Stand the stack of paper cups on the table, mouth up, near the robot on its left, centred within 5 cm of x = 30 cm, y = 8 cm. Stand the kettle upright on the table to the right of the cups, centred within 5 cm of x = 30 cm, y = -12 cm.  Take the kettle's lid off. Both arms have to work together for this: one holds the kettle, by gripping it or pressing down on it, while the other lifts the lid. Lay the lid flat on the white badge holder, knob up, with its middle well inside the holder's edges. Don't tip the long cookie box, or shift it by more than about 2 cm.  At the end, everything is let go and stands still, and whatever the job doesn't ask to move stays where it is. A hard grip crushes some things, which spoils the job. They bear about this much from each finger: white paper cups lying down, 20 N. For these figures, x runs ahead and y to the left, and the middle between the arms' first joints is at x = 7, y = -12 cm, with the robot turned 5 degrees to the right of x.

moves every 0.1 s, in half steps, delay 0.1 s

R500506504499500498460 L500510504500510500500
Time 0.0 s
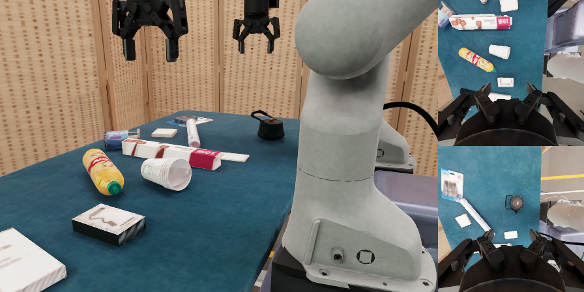C517 R530509518501600499588499453085e634423464 L471508403499600499589500455085e579423352

R499512507498500494460 L502518510500518500500
R496520512494502492463 L502532514500528500500
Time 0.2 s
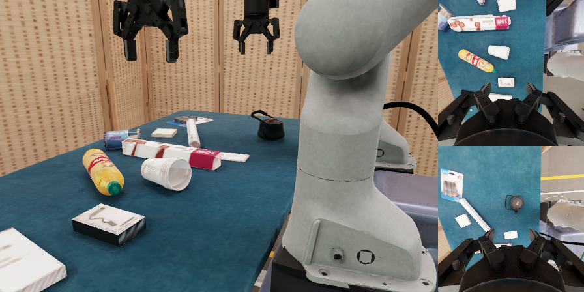C517 R530509518501600499588498453076e633422464 L472509404499600499587500451085e578423352

R496520517494502490472 L501536517500534500500
R497522519494502490482 L499538518500536500500
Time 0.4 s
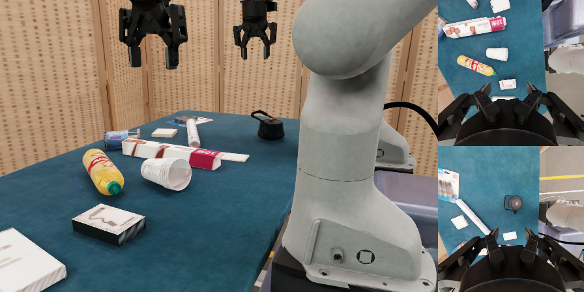C517 R530512520505600497588494453057e629421466 L472513405499600499581500441085e576422351

R497524519493502488491 L500538520500536500500
R496528521492502486500 L501538519500534500500
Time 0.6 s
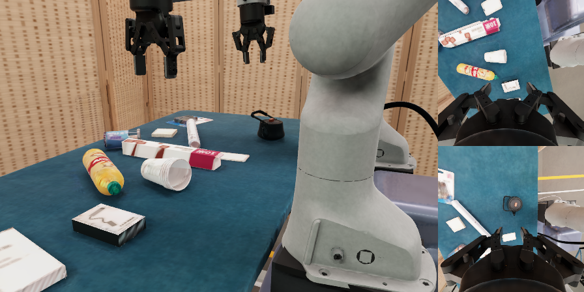C517 R529514521509599494587490452044e625419469 L472517407499600499572500430085e574421351

R495528524492500486500 L501538517500534500500
R495528524492500486500 L501536517503536501500
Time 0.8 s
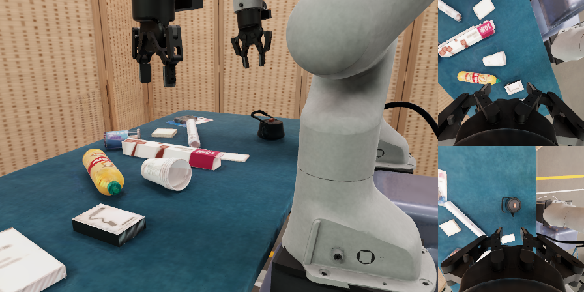C517 R529517523514599491586484452044e619417472 L473520409499600499562500421085e571420351

R497528523492502486500 L501538517503536501500
R497528523492502486500 L501538519500536500500
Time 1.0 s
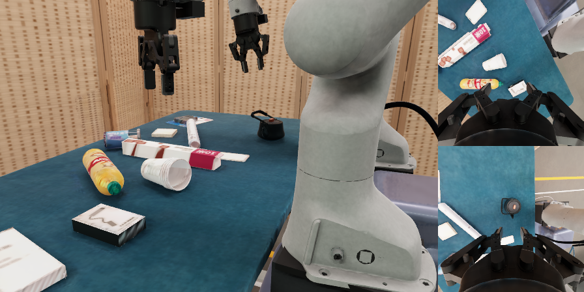C517 R529521525519598488585478452044e613415475 L473524411499600500550500413085e568419351

R495530524492502486500 L501538519500536500500
R496530521492502486500 L500536520500536500500
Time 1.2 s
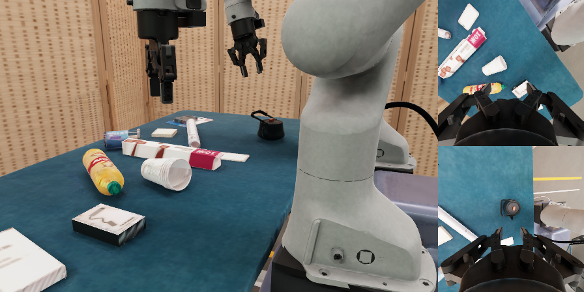C517 R529524527523596485583472452044e607414479 L473528413498600499537500407085e565418351

R495528524492502486500 L501538517500536500500
R495528524492502486500 L501538519500536500500
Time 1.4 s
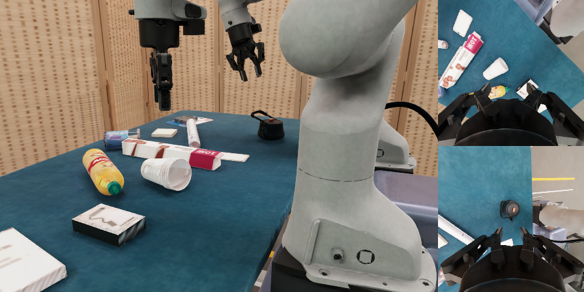C517 R528527529528594482581467452044e601414482 L473532415498600500524500403085e562417352

R495528524492502486500 L500538520500534500500
R496530521492502486500 L501538517500534500500
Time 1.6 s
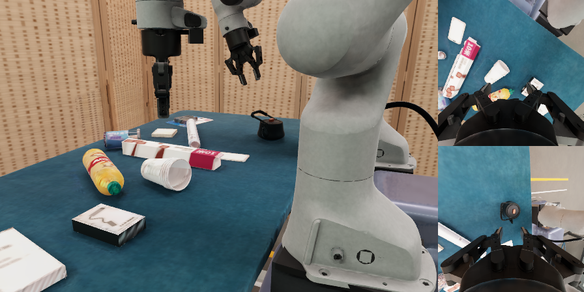C517 R528530532533592479579461452044e595415486 L474536417498600499511500401085e558416354

R497528523492500486500 L501538517500536500500
R495528524492500486500 L501538519502536499500
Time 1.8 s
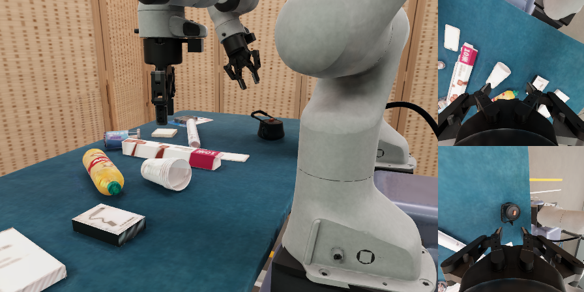C517 R528534534537590476576456453044e589416490 L474540419498600499497499400085e554416356

R495528524492502486500 L501538517502536499500
R494530522492502486500 L501538519500536500500
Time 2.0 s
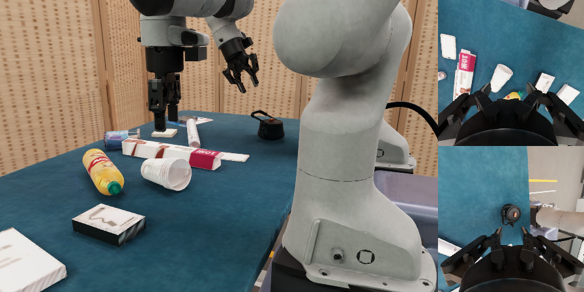C517 R527537536541587473574451454044e583417493 L474544421499600500483500401085e551415358

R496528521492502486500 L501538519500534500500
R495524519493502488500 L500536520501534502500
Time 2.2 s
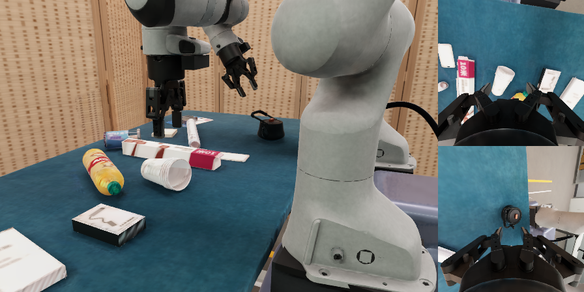C517 R527540538546584471571446455044e577420497 L475548423499600500469499405085e547414361

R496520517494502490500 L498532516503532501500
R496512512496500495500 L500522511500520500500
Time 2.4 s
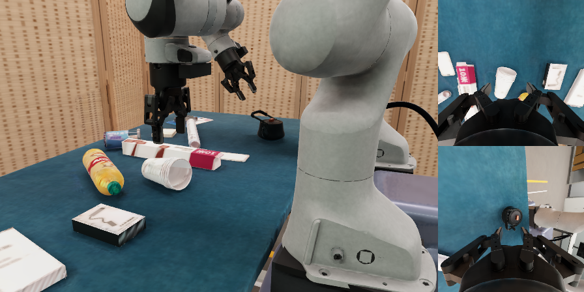C517 R527543540549581468568442456044e573422500 L475551425498600500457500410085e544414364

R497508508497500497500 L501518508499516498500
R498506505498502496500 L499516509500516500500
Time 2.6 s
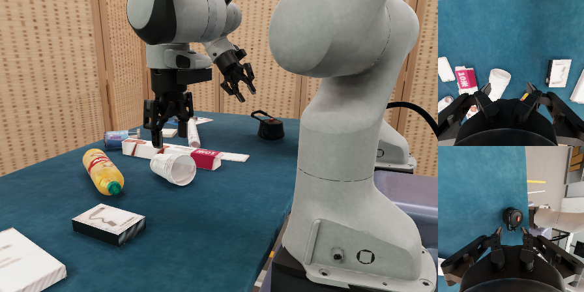C517 R526544541550580467567440456044e571423501 L475553426498600500451499413085e542414366

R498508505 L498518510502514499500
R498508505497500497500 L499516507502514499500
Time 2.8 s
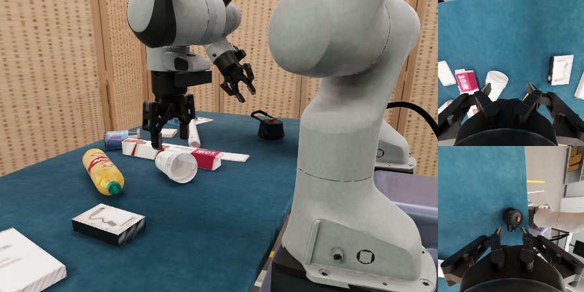C517 R526545541551579467566439456044e570424502 L475555427498600500446499416085e540414368

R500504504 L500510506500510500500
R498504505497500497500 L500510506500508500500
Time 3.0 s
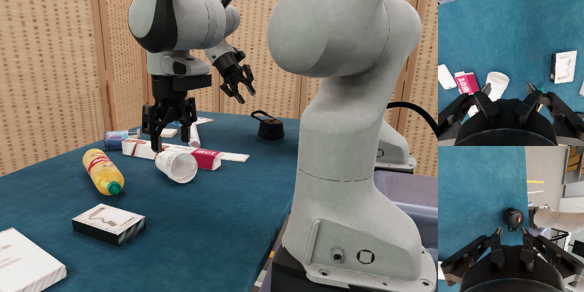C517 R526546541552578466565438457044e568425503 L475557427499600501441500419085e539414369

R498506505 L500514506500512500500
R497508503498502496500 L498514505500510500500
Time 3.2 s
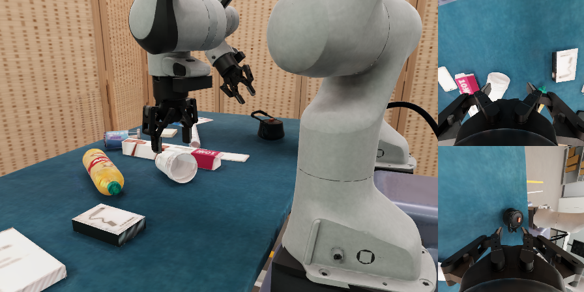C517 R526546542553578465565437457044e568425504 L475557428499600501439500421085e538415370

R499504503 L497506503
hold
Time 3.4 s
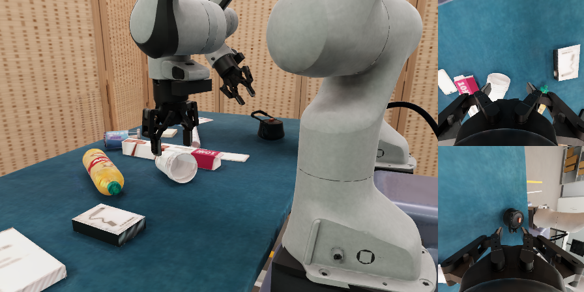C517 R526547542553577465564436457044e567426504 L475559428498600501437499423085e537415372

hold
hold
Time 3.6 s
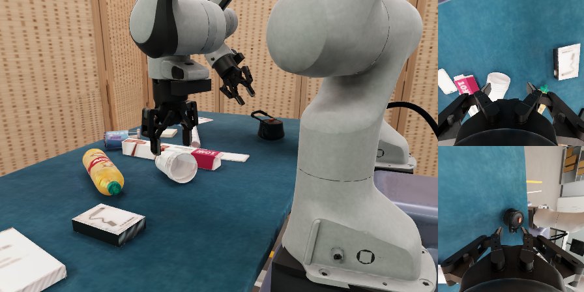C517 R526547542553577465564436457044e567426504 L475559428498600501437500423085e537415372

hold
L502502514500510500500
L503502527500520500500
L502502536500522500500
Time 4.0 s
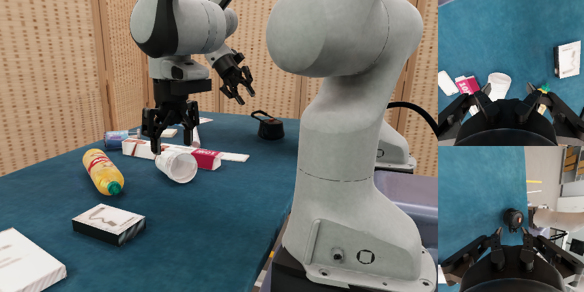C517 R526547542553577465564436457044e567426504 L475558430498600501432500426085e537415373

L502504530500518500500
L500502522500514500500
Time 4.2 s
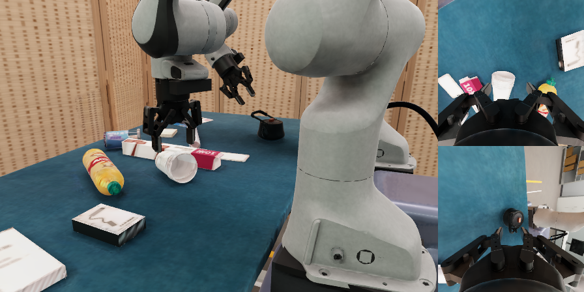C517 R526547542553577465564436457044e567426504 L476559434498600501427499432085e536415375

L501502517500512500500
L500502515500510500500
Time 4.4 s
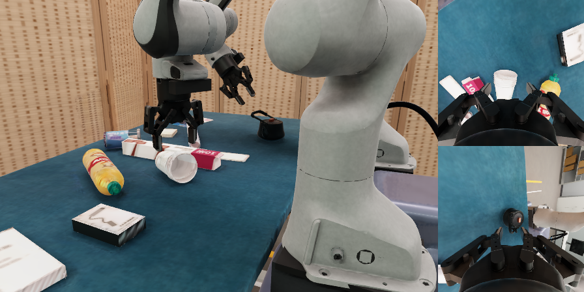C517 R526547542553577465564436457044e567426504 L476559436498600501423499436085e535415376

L500502515500508500500
L500502515500508500500
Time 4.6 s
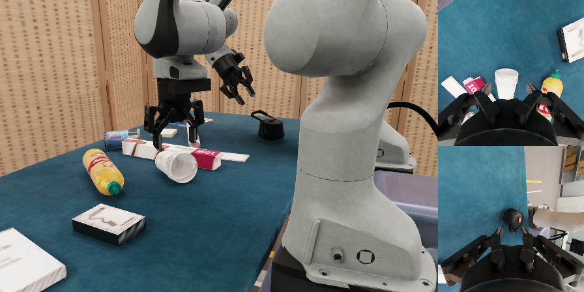C517 R526547542553577465564436457044e567426504 L476559437498600501421499439085e535415377

L500502515500510500500
L501502513499508498500
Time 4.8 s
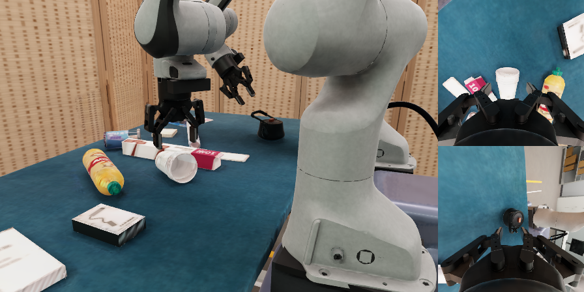C517 R526547542553577465564436457044e567426504 L476559439498600501419499442085e534415378

L500502506
hold
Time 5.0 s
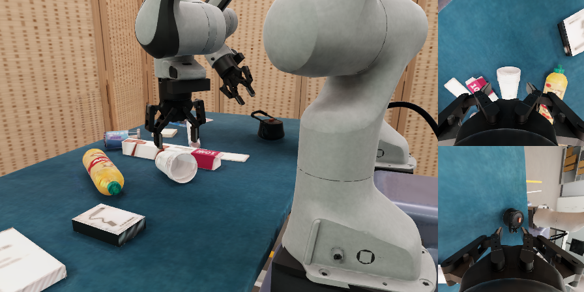C517 R526547542553577465564436457044e567426504 L476559440499600501418500443085e534416378

hold
hold
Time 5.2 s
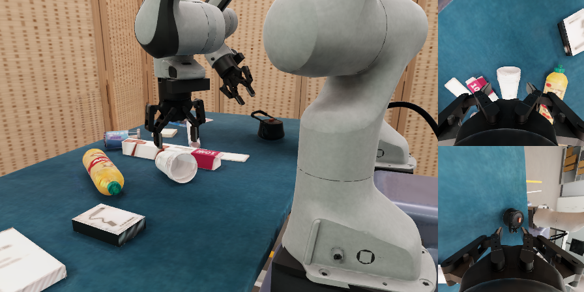C517 R526547542553577465564436457044e566426504 L476559440499600501418500443085e534416379

R508516494 L498520501500498500500
R517532489 L498540501500496500500
R525548483 L498556501
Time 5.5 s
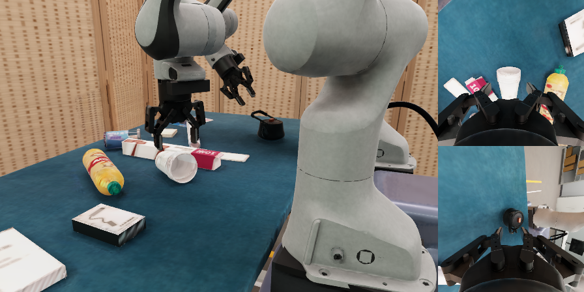C517 R527548542554577464564436457044e566426504 L476561439499600501418500443085e533416381

R526548480 L499556503
R522536484 L499542503
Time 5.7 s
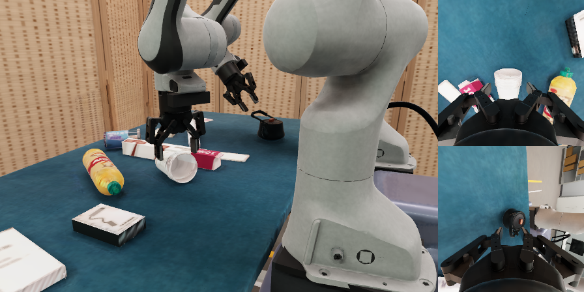C517 R530553540554576464563436457044e566426505 L476567439499600501419500442085e530418386

R519530488 L497536503
R515522489 L497526503
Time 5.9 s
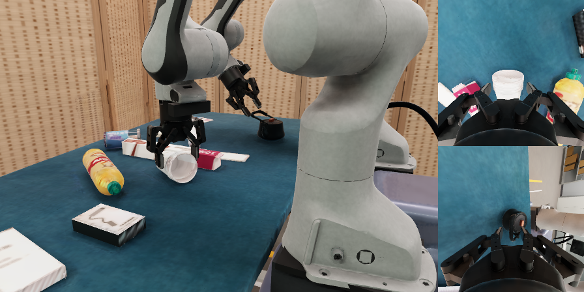C517 R532557538554577464564436457044e566426505 L476572439499600501418500442085e527419390

R514520492 L499524503
R507510495 L499512503
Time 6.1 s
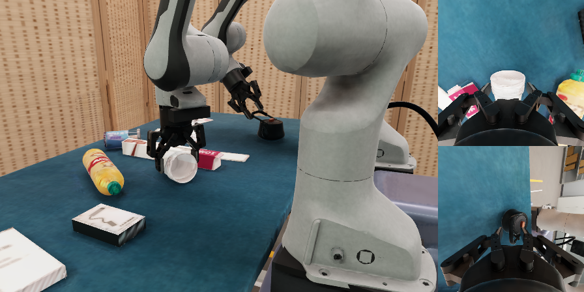C517 R534559537553577464564436457044e566426505 L476575439499600501418500442085e526421393

L499504503
R498500501500500500460 L498498501501500502486
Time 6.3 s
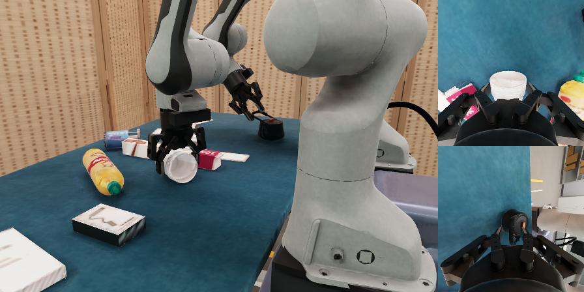C517 R534560537553577464564436457044e566426505 L476576440499600501418500442085e525421394

R500500500500500500460 L500498500501500502486
R500500500500500500460 L500498500500500500490
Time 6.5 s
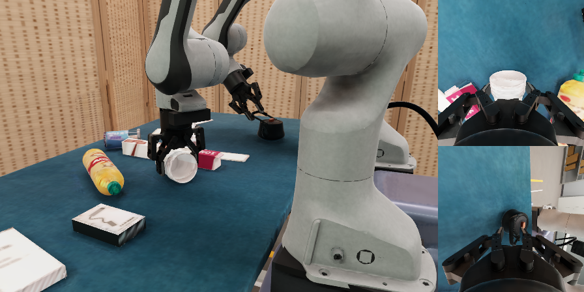C517 R534560537553577464564436457035e566427505 L476576440499600501418500442076e525421394

R500500500500500500470
R500500500500500500479
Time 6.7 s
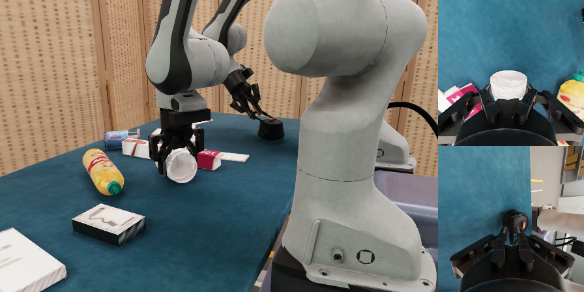C517 R534560537553577464564436457011e566427505 L476576440499600501418500442071e525421394

R500500500500500500488
R500500500500500500494
